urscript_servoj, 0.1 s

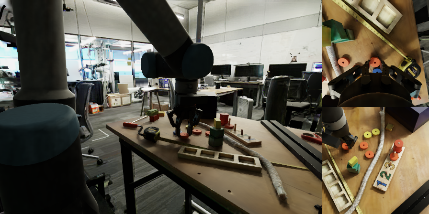R joints -189 -86 132 -137 -85 108, 431 86 27, 4 8 -100, -89 46 0, 33. Camera -1 -319 250, 61 76 -21, 78 -63 -2
servoj([-3.3059, -1.5019, 2.2972, -2.3944, -1.4826, 1.8850])
rq_move(156)

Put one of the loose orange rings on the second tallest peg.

servoj([-3.3059, -1.5421, 2.2745, -2.3314, -1.4826, 1.8852])
rq_move(254)
